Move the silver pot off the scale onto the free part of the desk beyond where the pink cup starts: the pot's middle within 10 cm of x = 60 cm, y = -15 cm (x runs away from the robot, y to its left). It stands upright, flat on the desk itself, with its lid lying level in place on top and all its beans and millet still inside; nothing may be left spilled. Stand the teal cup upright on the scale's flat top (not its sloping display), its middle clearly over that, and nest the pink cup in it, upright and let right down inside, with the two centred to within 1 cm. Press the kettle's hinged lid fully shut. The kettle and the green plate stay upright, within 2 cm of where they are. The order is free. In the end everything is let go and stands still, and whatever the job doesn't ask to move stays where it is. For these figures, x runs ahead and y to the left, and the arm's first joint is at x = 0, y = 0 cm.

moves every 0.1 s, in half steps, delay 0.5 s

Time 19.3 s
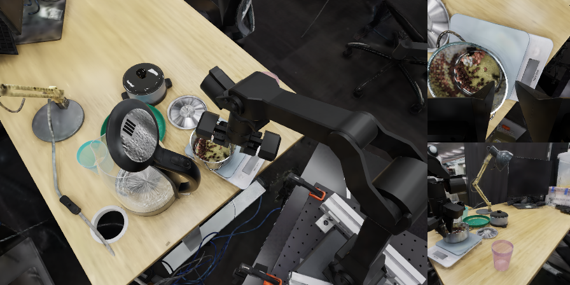C563 R512658331496600508594506467030

R500504498500500500470
R500502500500500500484
hold
hold
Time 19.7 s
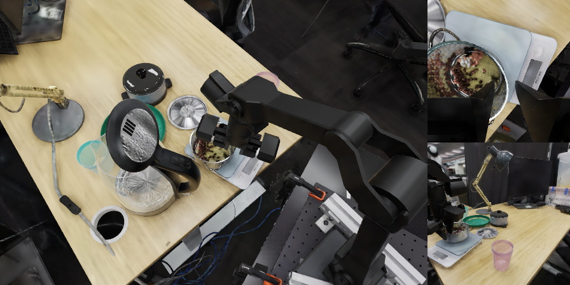C563 R512660331496600508594506467030

hold
R500490500
R500482500
R500474500
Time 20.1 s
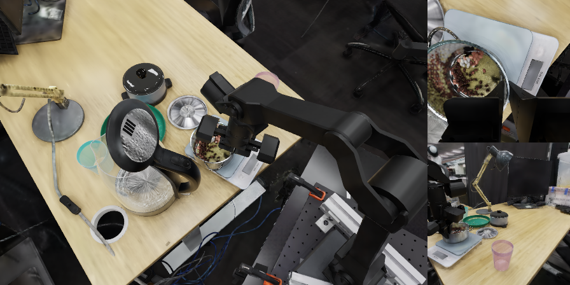C563 R512660331496600508594506468003

R500472500
R500482500
R498494502
hold
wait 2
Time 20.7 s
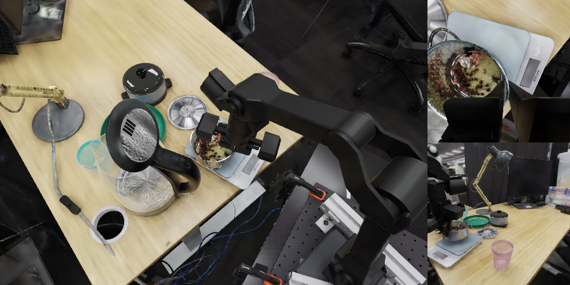C563 R512657331497600508594506467003

hold
R499498506500502500498
R497496524500506500498
R495494551502510500498
R496492575502516502498
R500492593502520502498
R506496600500522502498
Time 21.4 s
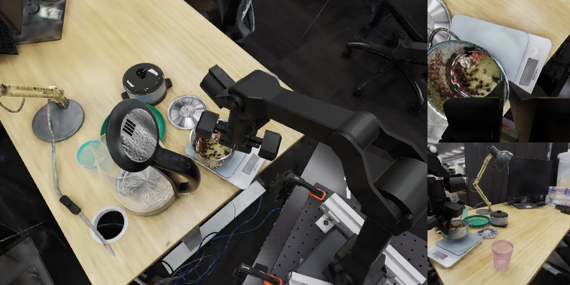C563 R512656331496600508594506468003

R513502605502522502498
R521506604502524502498
R528510598502524502498
R531510585502520502498
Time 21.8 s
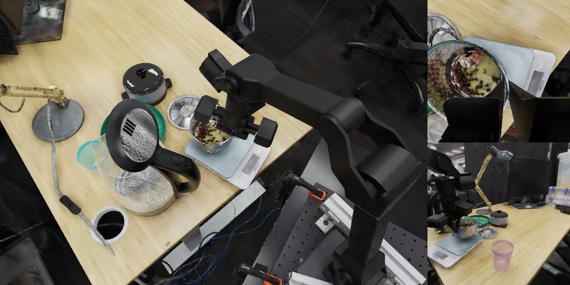C563 R511655345497600509591507458003

R532512571502518502498
R525510552500514502498
R517506530500508502498
R507502511
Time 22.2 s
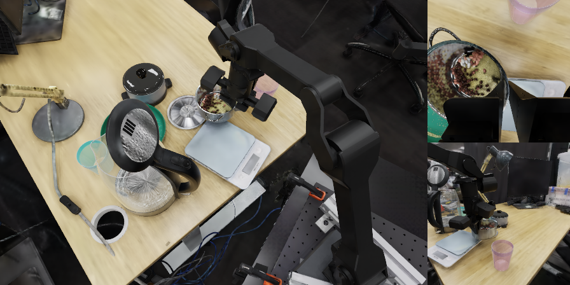C563 R515656366497599511583508444003

hold
hold
hold
hold
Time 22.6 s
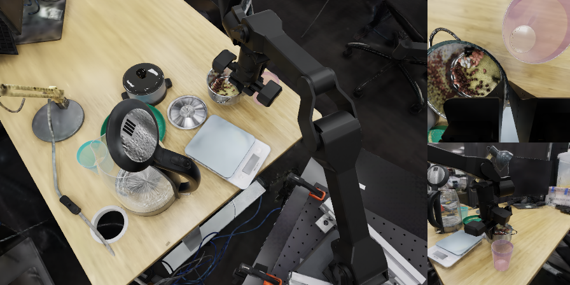C563 R520658377497599512577509436003

R500510502
R498522504502500500498
R496526504
R496526504
R498524504502500498498
R498526504
